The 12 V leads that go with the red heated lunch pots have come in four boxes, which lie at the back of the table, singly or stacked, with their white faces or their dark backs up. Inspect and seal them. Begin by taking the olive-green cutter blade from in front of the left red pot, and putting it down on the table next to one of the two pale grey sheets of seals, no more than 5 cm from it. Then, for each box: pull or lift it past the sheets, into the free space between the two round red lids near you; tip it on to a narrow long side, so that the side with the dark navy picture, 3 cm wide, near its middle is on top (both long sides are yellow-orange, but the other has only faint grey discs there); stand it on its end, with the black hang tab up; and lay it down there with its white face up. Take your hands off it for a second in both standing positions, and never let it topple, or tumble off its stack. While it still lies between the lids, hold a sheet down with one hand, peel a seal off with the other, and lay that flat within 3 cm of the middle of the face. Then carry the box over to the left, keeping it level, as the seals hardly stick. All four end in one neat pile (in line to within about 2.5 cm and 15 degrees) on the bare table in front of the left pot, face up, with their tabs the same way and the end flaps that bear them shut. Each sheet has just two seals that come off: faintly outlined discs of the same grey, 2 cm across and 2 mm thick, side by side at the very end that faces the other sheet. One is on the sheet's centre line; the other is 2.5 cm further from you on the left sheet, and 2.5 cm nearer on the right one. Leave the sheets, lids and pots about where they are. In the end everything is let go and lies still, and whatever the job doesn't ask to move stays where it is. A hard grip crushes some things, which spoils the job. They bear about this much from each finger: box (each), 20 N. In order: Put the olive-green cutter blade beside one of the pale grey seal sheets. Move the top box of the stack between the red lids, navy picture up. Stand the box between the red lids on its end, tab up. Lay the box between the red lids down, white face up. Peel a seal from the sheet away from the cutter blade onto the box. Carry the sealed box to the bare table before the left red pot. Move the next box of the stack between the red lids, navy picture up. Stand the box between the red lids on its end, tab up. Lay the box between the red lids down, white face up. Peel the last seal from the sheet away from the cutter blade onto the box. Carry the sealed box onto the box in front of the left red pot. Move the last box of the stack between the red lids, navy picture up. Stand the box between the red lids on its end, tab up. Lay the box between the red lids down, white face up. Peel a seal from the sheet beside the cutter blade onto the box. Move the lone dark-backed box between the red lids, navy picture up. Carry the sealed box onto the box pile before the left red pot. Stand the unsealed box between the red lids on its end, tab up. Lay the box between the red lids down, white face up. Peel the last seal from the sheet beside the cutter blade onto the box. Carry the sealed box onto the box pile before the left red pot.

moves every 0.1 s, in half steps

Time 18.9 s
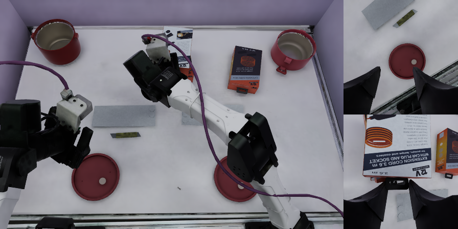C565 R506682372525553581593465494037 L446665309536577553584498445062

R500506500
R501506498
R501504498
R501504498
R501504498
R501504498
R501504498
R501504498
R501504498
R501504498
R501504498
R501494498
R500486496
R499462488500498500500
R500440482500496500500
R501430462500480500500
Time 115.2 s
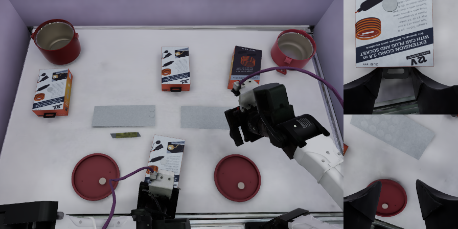C565 R555682324474583549589502545062 L497709284515561578598499482054

L501500498498500499494
L501500498498500499488
L501500498498500499488
L501500498498500499488
L501500498498500499491
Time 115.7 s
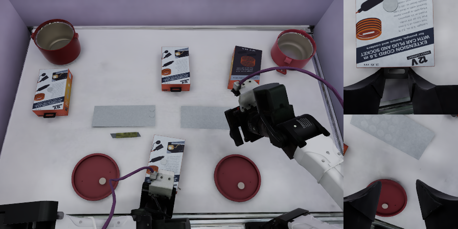C565 R555682324474583549589502545062 L497709284515561578598499482039

L501500498498500499493
L501500498498500499494
L501492498498500499494
L501482498498500499504
L500458500
L500434500
L493414510
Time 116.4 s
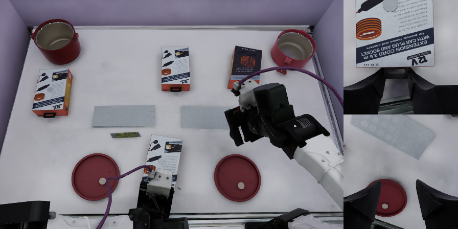C565 R555682324474583549589502545062 L495708284513562577598501482039

L490402520
L461408537501498498500
L440416548
L418418560503498504500
L404422566
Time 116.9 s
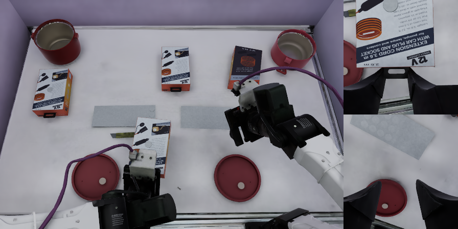C565 R555682324474583549589502545062 L485690294512561578599495488039

L392432567500502509500
L386446566498504513500
L392456564497508514500
L400464561497512514500
L406470562496516512500
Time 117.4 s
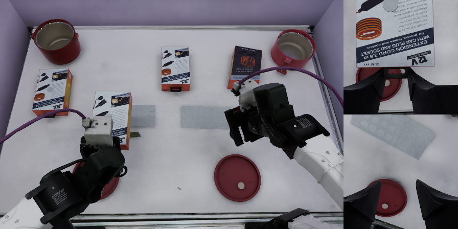C565 R555682324474583549589502545062 L459679309502561579600498499039

L417468566498518508500
R487500512502502496500 L425468574501520503500
R476498521504506496500 L433458583505522498500
R443496550510514489500 L437452594512522495500
R414490582514522485500 L439442603519522494500
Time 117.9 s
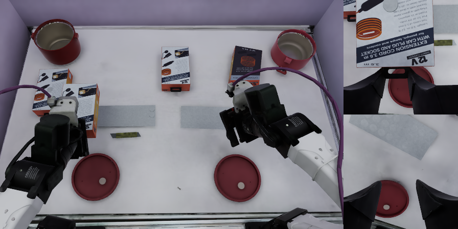C565 R551684325478585548590498544062 L435681318495570571600503505039

R388482616524532483500 L436438613523522494500
R378478635532540480500 L432436618527522496500
R380484639535546480500 L426442624529520497500
R383488638536550478500 L422448624530518499500
R389496632534550477500 L423452622530516502500
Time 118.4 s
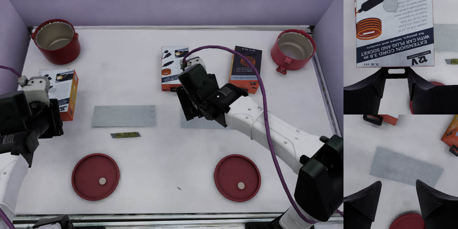C565 R524686348498580561594481528062 L416683332496571570600499506039

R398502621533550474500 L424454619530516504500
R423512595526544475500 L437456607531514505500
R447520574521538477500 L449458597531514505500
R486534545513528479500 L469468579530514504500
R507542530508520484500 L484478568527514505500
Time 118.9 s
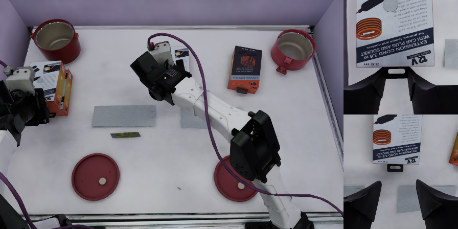C565 R507692366517571568595470507062 L404688342497570572600499506039

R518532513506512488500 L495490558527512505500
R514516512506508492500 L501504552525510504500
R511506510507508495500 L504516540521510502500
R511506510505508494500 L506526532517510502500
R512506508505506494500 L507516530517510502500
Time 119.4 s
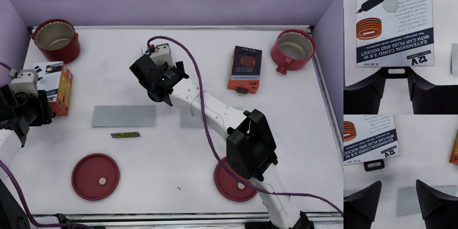C565 R507694367520570568595469505062 L403694345497567574600500504039

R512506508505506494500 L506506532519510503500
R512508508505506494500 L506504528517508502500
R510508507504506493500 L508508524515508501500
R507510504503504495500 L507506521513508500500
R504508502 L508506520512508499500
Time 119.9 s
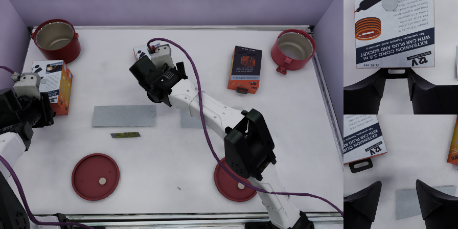C565 R509696367523568569594465502062 L403697346496564577600501504039

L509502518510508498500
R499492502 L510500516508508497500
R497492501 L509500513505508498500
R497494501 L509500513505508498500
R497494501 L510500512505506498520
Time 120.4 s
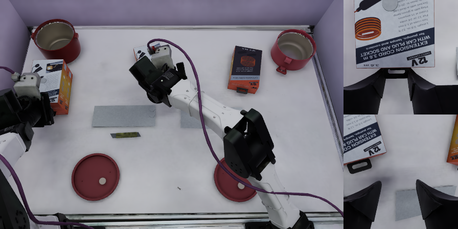C565 R509696367524568569594465502062 L403697347497563578600501503040

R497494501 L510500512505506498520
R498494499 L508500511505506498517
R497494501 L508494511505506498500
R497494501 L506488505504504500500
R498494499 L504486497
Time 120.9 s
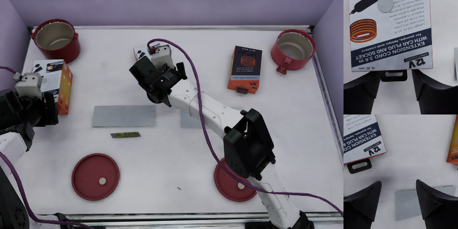C565 R509696367524568569594465502062 L404698348499562579600500501058

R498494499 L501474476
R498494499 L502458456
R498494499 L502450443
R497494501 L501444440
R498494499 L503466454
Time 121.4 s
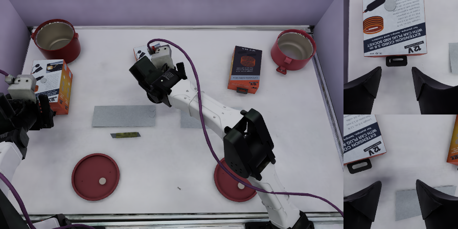C565 R509696367524568569594465502062 L403690342498558581600502501058

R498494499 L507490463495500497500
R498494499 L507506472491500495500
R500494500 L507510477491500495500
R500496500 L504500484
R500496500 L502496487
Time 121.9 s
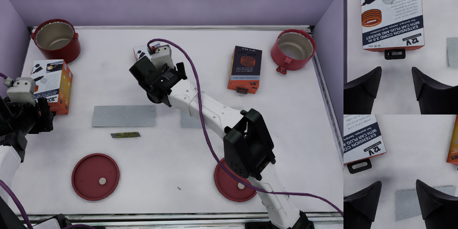C565 R509696367524568569594465502062 L404690340500560580600500500058

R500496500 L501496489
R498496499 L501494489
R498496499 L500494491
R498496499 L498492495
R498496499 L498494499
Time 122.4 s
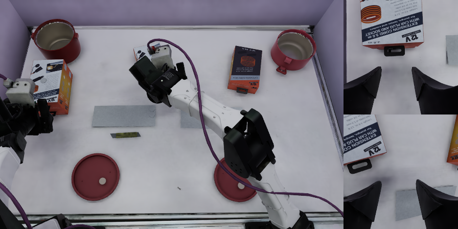C565 R509696367524568569594465502062 L404690338500561579600500500058

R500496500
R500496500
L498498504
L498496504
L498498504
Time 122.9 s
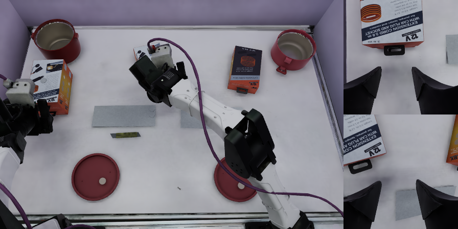C565 R509695368524568570594465502062 L404690338500562579600500500058

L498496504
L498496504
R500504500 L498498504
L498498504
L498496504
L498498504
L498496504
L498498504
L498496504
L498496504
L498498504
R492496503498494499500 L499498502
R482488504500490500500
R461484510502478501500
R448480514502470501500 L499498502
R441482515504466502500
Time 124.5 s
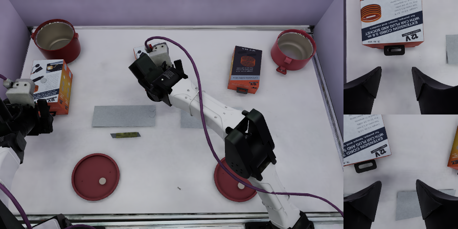C565 R506694369518568571594466509062 L404690338500562579600500500058

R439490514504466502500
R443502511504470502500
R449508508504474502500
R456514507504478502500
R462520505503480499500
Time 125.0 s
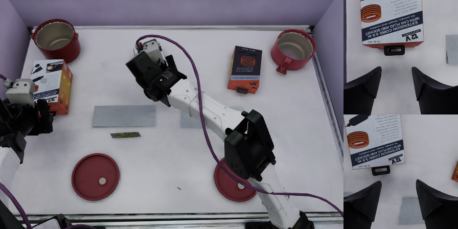C565 R500692371507567574593468520062 L404690338500561579600500500058

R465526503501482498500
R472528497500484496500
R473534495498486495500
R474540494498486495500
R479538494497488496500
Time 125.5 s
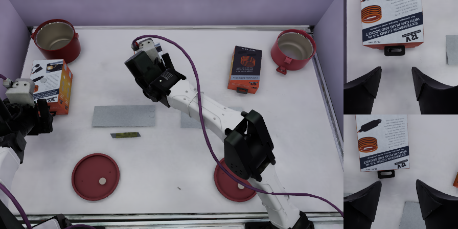C565 R497691372502565576592469525062 L404690338500561579600500500058

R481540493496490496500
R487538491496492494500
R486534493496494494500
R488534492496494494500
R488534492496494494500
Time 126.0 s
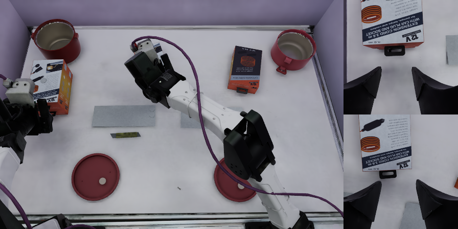C565 R496692372501566575591469526062 L404690338500561579600500500058

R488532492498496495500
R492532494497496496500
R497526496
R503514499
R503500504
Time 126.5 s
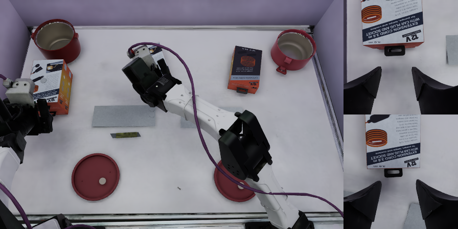C565 R494697371500567574590467529062 L404690338500561579600500500058

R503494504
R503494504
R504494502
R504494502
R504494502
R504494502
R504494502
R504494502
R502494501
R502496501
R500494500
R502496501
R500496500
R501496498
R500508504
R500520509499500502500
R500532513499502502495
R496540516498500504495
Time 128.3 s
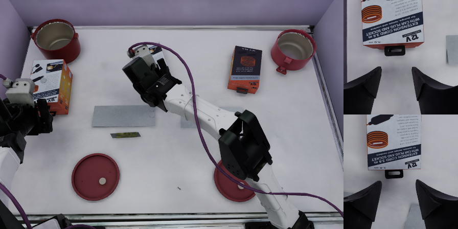C565 R494697371499567575590468529060 L404690338500561579600500500058

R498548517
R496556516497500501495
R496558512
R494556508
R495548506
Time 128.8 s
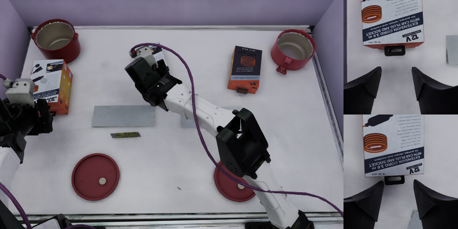C565 R494701374499567574591469529053 L404690338500561579600500500058

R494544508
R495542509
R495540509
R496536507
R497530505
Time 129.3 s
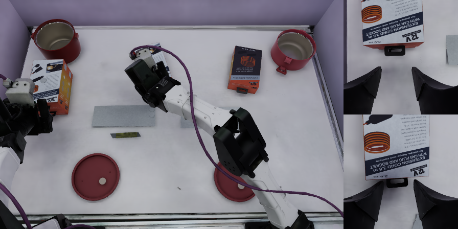C565 R494704374499567574591470529053 L404690338500561579600500500058

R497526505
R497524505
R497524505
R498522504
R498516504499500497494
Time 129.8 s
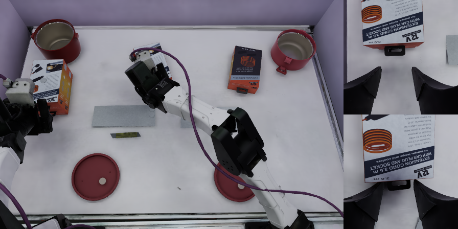C565 R494707374499567574590469529052 L404690338500561579600500500058

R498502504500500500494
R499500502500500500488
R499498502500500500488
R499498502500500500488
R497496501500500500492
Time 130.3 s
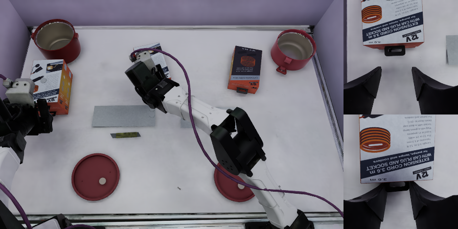C565 R494708375499567574590469530037 L404690338500561579600500500058

R498496499500500500494
R498496499500500500494
R501496498500500500494
R501496498500500500504
R501496498
R501496498
R501496498
R503496499
R501496498
hold
hold
R503496499
R503496499
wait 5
R501490498
R502482496
R504458493
R505436489
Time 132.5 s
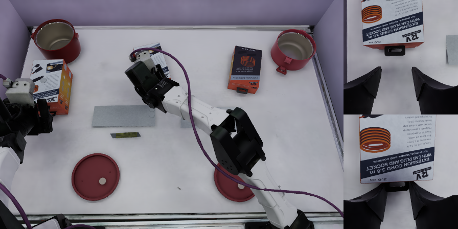C565 R494708374500568573590468530037 L404690338500561579600500500058

R507410477495498506500
R504386470493494514500
R505370451483486529500
R503362432477480542500
R509372402461470554500
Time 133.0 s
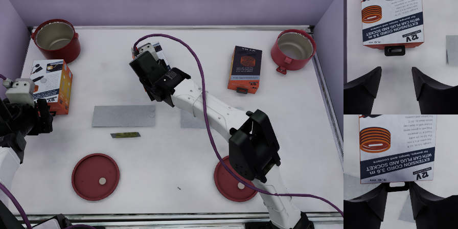C565 R497691365489576564589479540037 L404690338500561579600500500058

R517394378449464562500
R514424361438456565500
R509444350432452569500
R502462342429448569500
R495472336428446571500
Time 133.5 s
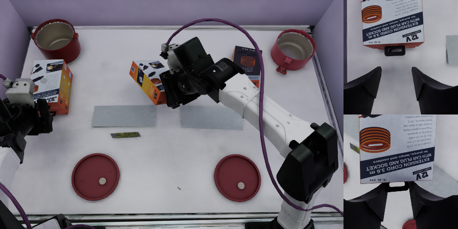C565 R506677343451582529578528556037 L404690338500561579600500500058

R494480334429444574500
R494484334430442577500
R498494335433440580500
R501498339436440582500
R500502354443446581500
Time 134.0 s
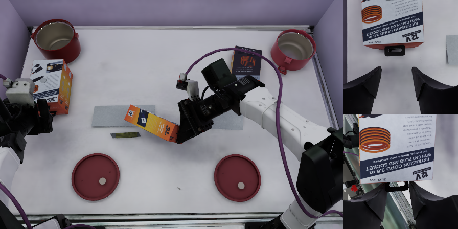C565 R512682314424561478546575547037 L404690338500561579600500500058

R500502372451452579500
R497502404463462569500
R496508428468470558500
R495522453477480542500
R496530469482488531500
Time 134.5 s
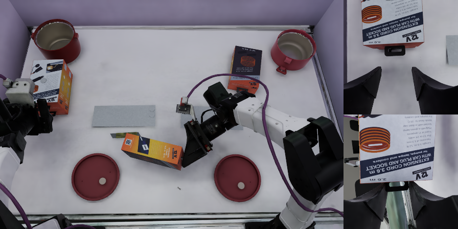C565 R513687300417533454516592537037 L404690338500561579600500500058

R497536480487494525500
R495542488489496521500
R493544492491498518500
R491542495492498516500
R491534495494500517500
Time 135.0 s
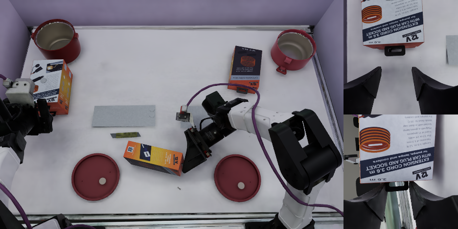C565 R514696298418530452513593535037 L404690338500561579600500500058

R491528495494500517500
R492522494492500516500
R494518495491500513500
R495514493490500511500
R497512492491500509500
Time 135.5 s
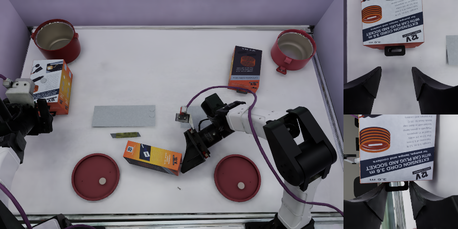C565 R513699299416527452509593536037 L404690338500561579600500500058

R498510490490498506514
R498508490490498506512
R498508490488498505519
R500506491488500505509
R499502493490500506506
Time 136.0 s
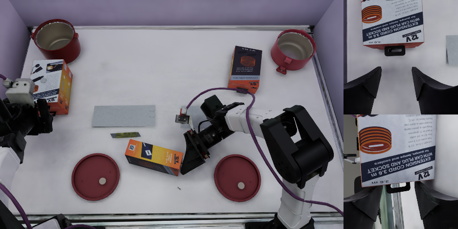C565 R513701299416526452509593535057 L404690338500561579600500500058

R498496495492500507500
R513490491496500504500
R530490488
R542482488504500500505
R547472488512502499505
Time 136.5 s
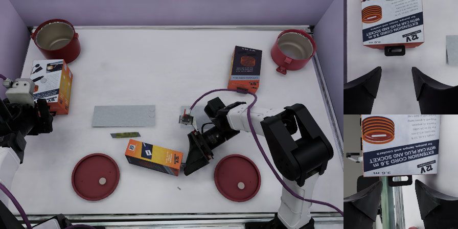C565 R515700298415522451506594533058 L404690338500561579600500500058

R539446489537504498510
R530418488562506498506
R516400499593510493510
R503400517612516492506
R483428529616524487511
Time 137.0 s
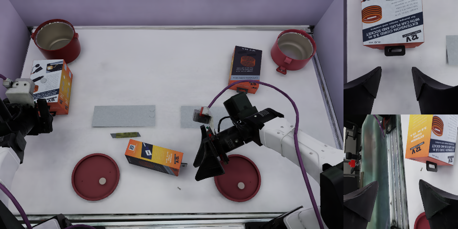C565 R521681294412536468504572569074 L404690338500561579600500500058

R467450539614528483507
R451476553608534485507
R441486569607538487500
R440502575591540492500
R442506580575538498500
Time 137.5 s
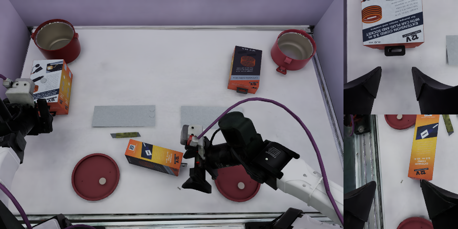C565 R512678292414551497509521597081 L404690338500561579600500500058

R452510581553536502500
R459510573536532505500
R471502562523526507500
R481490546518522509500
R487480538515518510500
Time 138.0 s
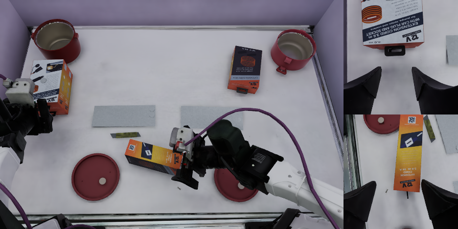C565 R507683298415552510516506599081 L404690338500561579600500500058

R491482531512518508500
R493482528510516507500
R493484528510516507500
R493484523508514506500
R495486518509510505500
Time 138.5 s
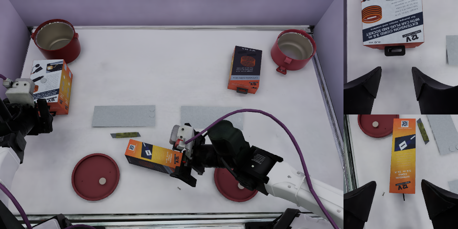C565 R506682300415550516521504598081 L404690338500561579600500500058

R496488512505506503500
R499492506
R499494502
R500496500
R501496498
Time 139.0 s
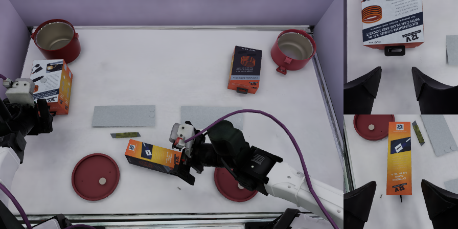C565 R506681302415549519523502597081 L404690338500561579600500500058

R499496497
R499496497
R501496498
R499496497
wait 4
R498512499
R496524500500500500500
R493546501500502500494
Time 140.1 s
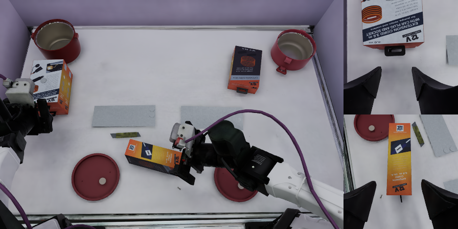C565 R506681302415548519523502597081 L404690338500561579600500500058

R489568504500502500494
R490576506498504499488
R488564510500504500491
R487542512503506504493
R487532513504506504500
